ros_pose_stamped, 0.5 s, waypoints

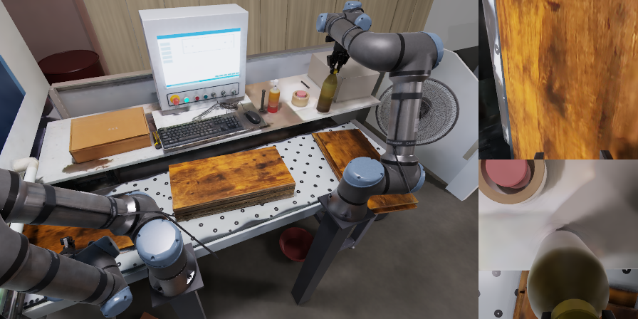R 632 -698 376, 0 0 -100, -1 -100 0, 36. L 253 688 88, 78 19 -60, -61 5 -79, 40. Camera -390 272 978, 67 -27 -70, -37 -93 0
right_pose: {position: {x: 0.6324, y: -0.6976, z: 0.3762}, orientation: {x: -1.000, y: 0.004, z: 0.000, w: 0.001}}
right_gripper: {position: 0.0362}
left_pose: {position: {x: 0.2527, y: 0.6880, z: 0.0878}, orientation: {x: -0.647, y: 0.616, z: -0.241, w: 0.379}}
left_gripper: {position: 0.0404}

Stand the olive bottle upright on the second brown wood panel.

right_pose: {position: {x: 0.4362, y: -0.6923, z: 0.3623}, orientation: {x: -1.000, y: 0.003, z: -0.002, w: 0.001}}
right_gripper: {position: 0.0000}
left_pose: {position: {x: 0.2528, y: 0.6879, z: 0.0877}, orientation: {x: -0.647, y: 0.616, z: -0.241, w: 0.379}}
left_gripper: {position: 0.0403}
